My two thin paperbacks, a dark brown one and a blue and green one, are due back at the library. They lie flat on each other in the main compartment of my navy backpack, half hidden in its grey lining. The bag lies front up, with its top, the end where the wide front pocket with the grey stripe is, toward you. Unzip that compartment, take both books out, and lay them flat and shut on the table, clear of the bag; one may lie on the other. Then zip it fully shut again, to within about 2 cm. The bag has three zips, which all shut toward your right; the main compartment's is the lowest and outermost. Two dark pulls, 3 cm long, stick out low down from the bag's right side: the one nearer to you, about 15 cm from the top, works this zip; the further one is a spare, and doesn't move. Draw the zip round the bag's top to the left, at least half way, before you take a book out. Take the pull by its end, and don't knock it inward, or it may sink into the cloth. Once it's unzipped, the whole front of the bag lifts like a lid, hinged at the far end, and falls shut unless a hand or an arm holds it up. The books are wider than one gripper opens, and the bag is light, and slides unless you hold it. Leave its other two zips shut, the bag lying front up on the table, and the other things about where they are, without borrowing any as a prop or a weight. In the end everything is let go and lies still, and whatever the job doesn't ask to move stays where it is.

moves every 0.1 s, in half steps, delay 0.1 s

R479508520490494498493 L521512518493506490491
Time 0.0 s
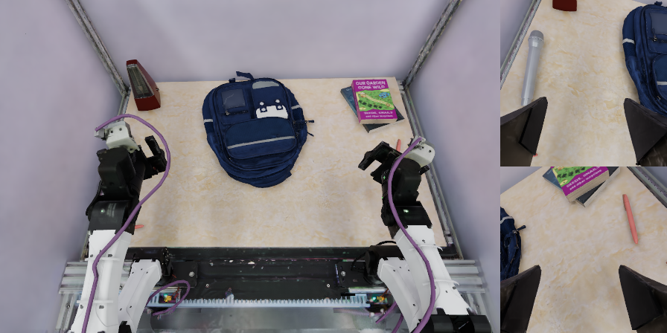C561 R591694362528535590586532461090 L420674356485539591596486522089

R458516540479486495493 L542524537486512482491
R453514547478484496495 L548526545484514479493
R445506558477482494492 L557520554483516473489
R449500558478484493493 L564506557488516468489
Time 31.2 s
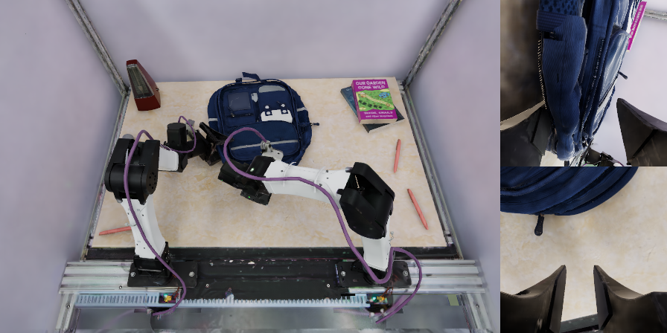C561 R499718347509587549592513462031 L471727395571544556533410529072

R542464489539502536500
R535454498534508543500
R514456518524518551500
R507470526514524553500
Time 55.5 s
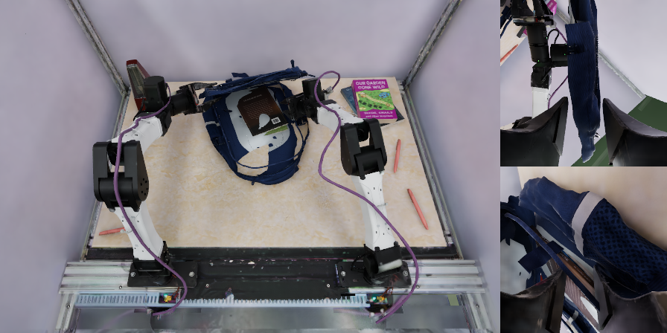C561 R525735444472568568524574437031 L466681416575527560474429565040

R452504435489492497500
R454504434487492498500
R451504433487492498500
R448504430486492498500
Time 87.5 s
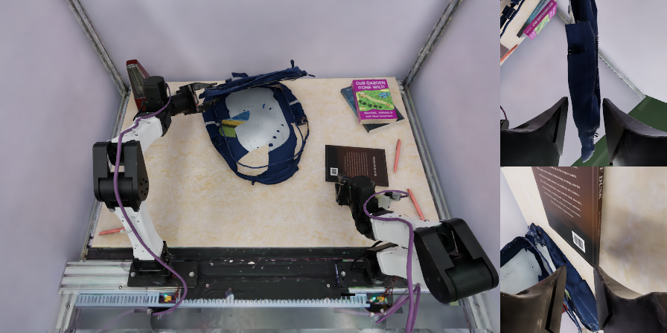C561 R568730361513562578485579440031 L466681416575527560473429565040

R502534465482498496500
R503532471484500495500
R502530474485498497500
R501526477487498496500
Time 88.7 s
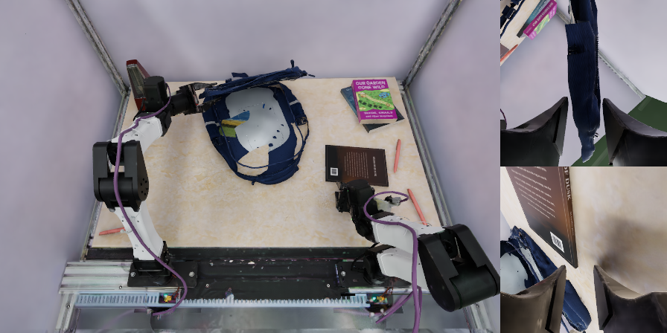C561 R568735356513568572487573433031 L466681416575527560473429565040

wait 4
R499498503
hold
hold
R502498504
R502496504
R501496502
R501498502
hold
R496460502501494502500
R494422501500486500500
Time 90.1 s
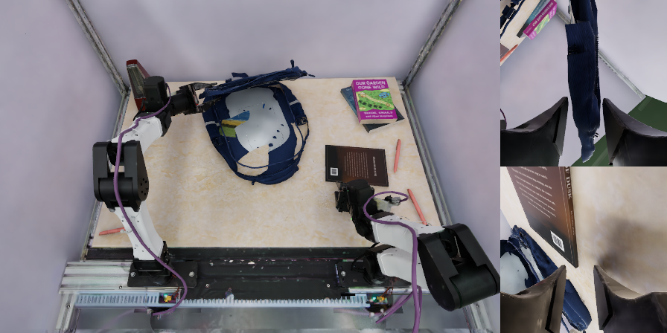C561 R567734356513568572487574433031 L466681416575527560473429565040

R485396506498476501500
R477394508495468498500
R460448510483456493500
R444488518477446491500
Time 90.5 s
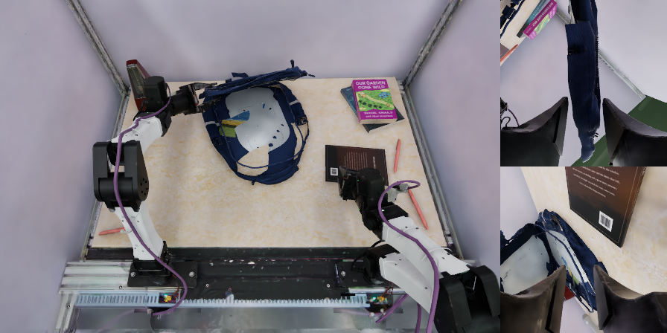C561 R566715361507561579489579440031 L466681416575527560473429565040

R430510534478440493500
R423502551487438496500
R434490546496448500500
R431468558506450503500
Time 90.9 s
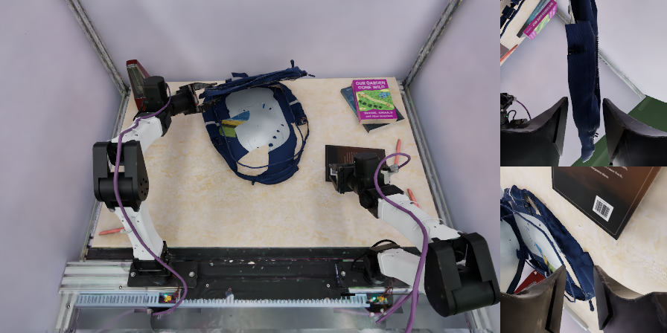C561 R559719365493572569507570428031 L466681416575527560473429565040

R431464567509450504500
R440470558508456503500
R438472562508452503500
R436474563508450503500
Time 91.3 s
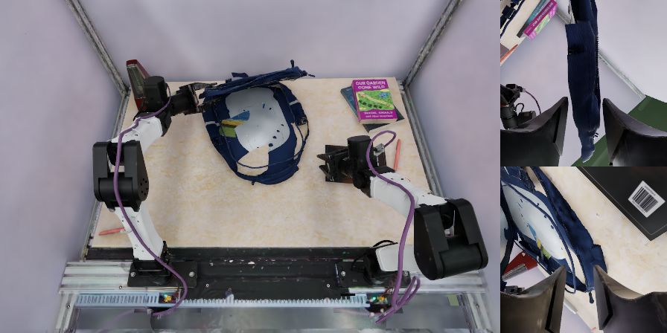C561 R551718374479572566520569431031 L466681416575527560473429565040

R444476556506456503500
R440476558506454503500
R437478556505450504500
R444478549504456503500
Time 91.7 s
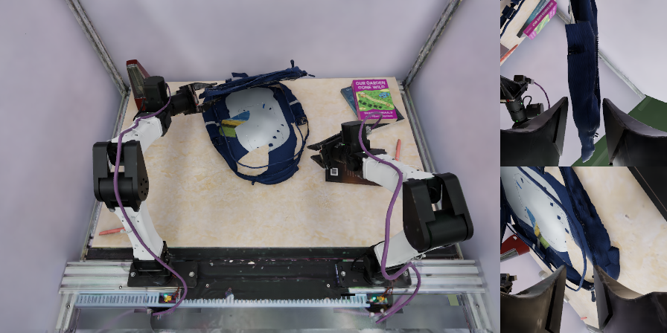C561 R543717384468571562532570436031 L466681416575527560473429565040

R439484548502452504500
R436492538496450502500
R446494530496456502500
R433500528496452502500
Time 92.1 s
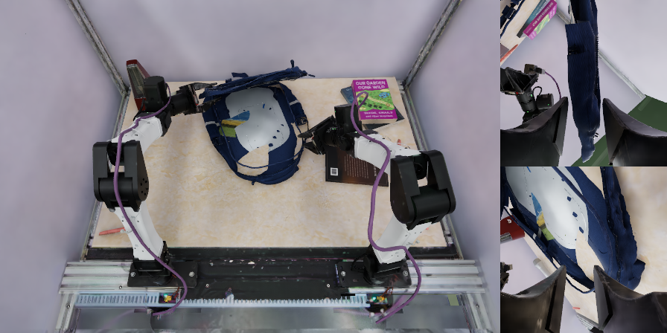C561 R536716395457570557542571444031 L466681416575527560473429565040

R424506515496448502500
R427504511496454502500
R421510509496452502500
R419512504495450503500
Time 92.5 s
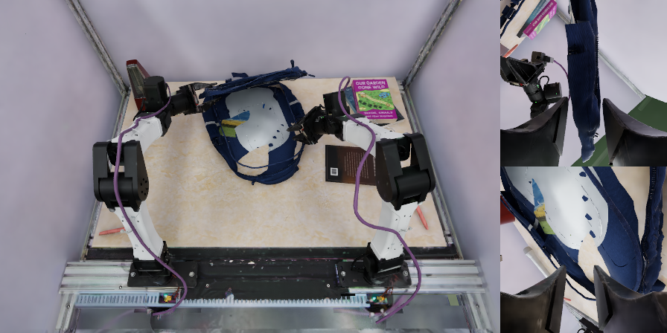C561 R527718402449571548552570452031 L466681416575527560473429565040

R429508506497454504500
R421512505496452505500
R419516500495450503500
R428508501495454503500
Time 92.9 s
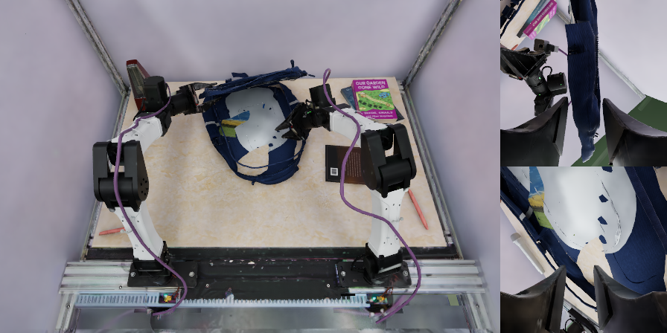C561 R517721407442572538560570461031 L466681416575527560473429565040

R425516499495452503500
R433520488492454502500
R444516488493460504500
R458524477491466505500
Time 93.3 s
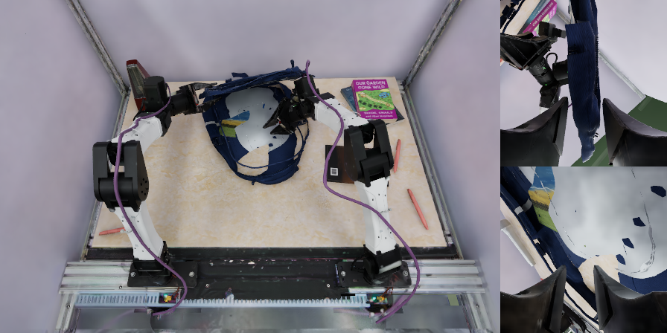C561 R507724412436572528567569473031 L466681416575527560473429565040

R470526468491472505500
R475518474494478505500
R477516478495482507500
R481512481497484506500
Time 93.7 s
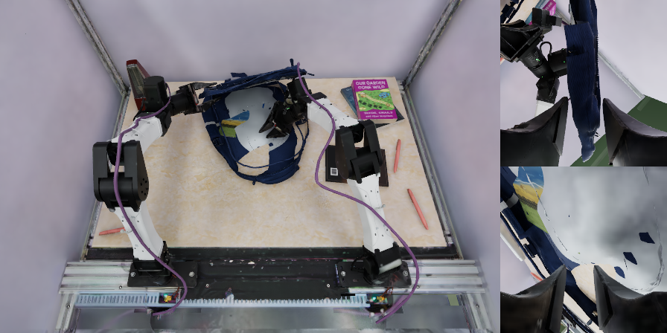C561 R503730411435573521570568477031 L466681416575527560473429565040

R480508483497484508500
R481502485497486508500
R482502487497488508500
R484502486497488508500
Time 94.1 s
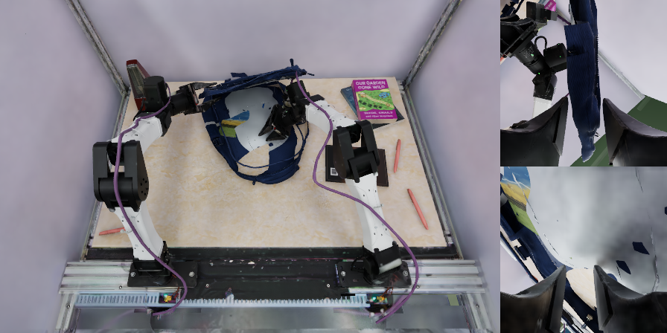C561 R503734411435574518571567478031 L466681416575527560473429565040

R482502487500488509500
R483500489500488509500
R483500489500490509500
R485502488499490507500
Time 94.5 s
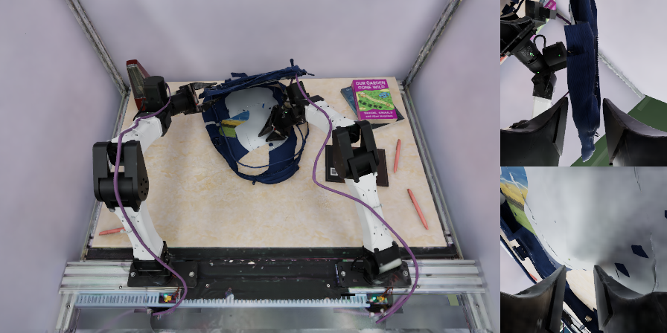C561 R503735411435574518570568479031 L466681416575527560473429565040

R485502485497490508500
R485502485497490506500
R485502485497490506500
R488500486498492505500
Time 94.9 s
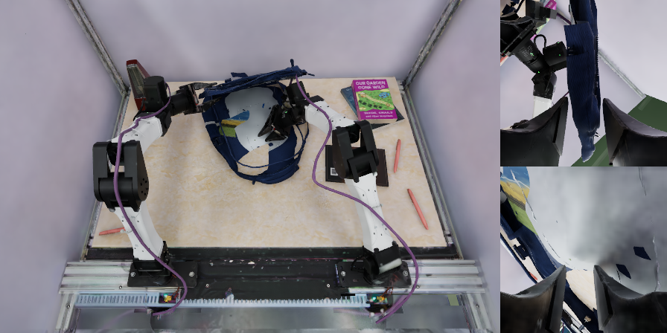C561 R502735411434573518570569480031 L466681416575527560474429565040

R492502489497494504500
R495502491
R497502495
hold
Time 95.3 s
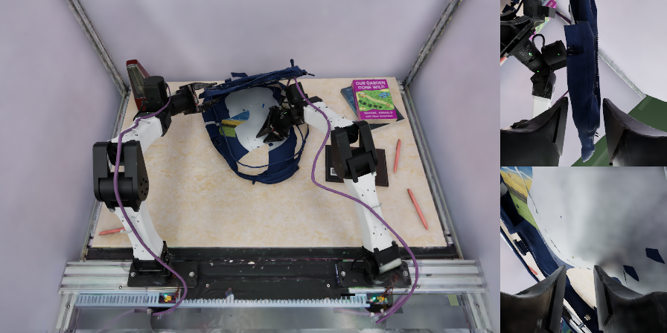C561 R500735409431571515569570482031 L466681416575527560474429565040

hold
hold
hold
hold
hold
